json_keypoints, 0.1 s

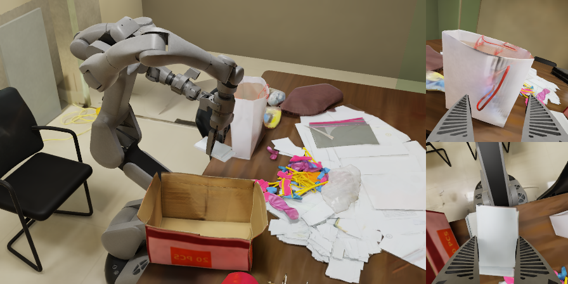R 385 -38 209, -15 -1 -99, 22 97 -5, 81. L 298 266 215, 93 2 -36, 14 -94 30, 119. Camera 902 -1456 1265, -29 77 -56, 94 35 0
{"right": {"points": [402.8, -36.2, 327.5, 373.7, -86.8, 211.2, 396.3, 11.6, 206.6]}, "left": {"points": [186.7, 264.2, 259.1, 308.0, 200.8, 236.5, 288.9, 331.8, 194.3]}}

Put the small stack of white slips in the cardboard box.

{"right": {"points": [403.1, -48.5, 337.3, 375.1, -85.8, 220.5, 395.0, -13.0, 216.9]}, "left": {"points": [186.7, 264.2, 259.1, 308.0, 200.9, 236.5, 288.9, 331.8, 194.3]}}
